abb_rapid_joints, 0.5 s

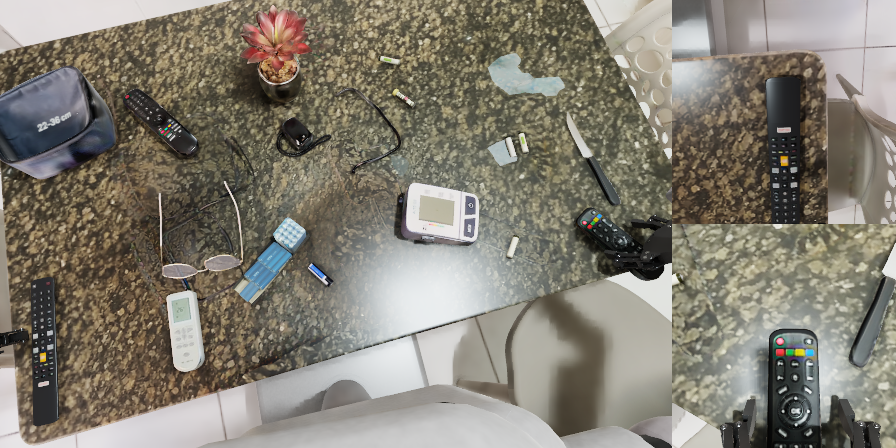R joints -61 45 56 -97 15 18 66, 215 -525 33, 43 26 -87, 53 -85 0, 70. L joints -60 112 77 -116 77 -62 -10, 248 469 110, 17 0 -99, -1 100 0, 51. Camera 146 3 748, 27 -6 -96, -21 -98 0
T_ROB_R: MoveAbsJ [-60.8,44.7,55.7,-96.7,14.7,17.8,65.9], vmax, fine, tool0;
T_ROB_R: g_MoveTo 70.4;
T_ROB_L: MoveAbsJ [-60.3,111.7,77.0,-115.6,76.6,-62.3,-10.1], vmax, fine, tool0;
T_ROB_L: g_MoveTo 51.1;

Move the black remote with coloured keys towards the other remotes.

T_ROB_R: MoveAbsJ [-63.6,46.7,53.5,-95.4,18.1,15.3,62.0], vmax, fine, tool0;
T_ROB_R: g_MoveTo 27.3;
T_ROB_L: g_MoveTo 51.2;
